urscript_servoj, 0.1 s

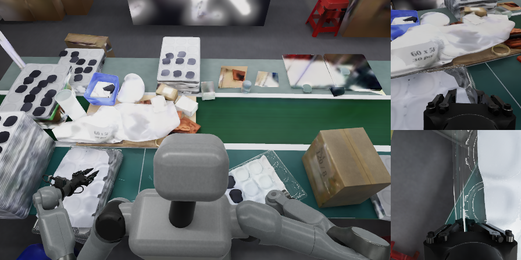R joints 17 -19 -99 130 -43 -15 -54, 168 -452 34, 12 -23 -97, 89 46 0, 8. L joints 101 -58 -85 -109 -16 30 61, 320 488 183, 75 -28 -60, -35 -94 0, 35. Camera -187 -49 1340, 55 1 -83, 2 -100 0
servoj([0.2943, -0.3362, -1.7360, 2.2727, -0.7439, -0.2647, -0.9398]) # right
rq_move(233) # right
servoj([1.7652, -1.0063, -1.4889, -1.9002, -0.2728, 0.5164, 1.0708]) # left
rq_move(155) # left

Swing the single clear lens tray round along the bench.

servoj([0.3478, -0.2554, -1.7811, 2.2925, -0.6289, -0.4608, -0.9822]) # right
rq_move(255) # right
servoj([1.7006, -0.8932, -1.4553, -1.7538, -0.2647, 0.5494, 1.0450]) # left
rq_move(197) # left
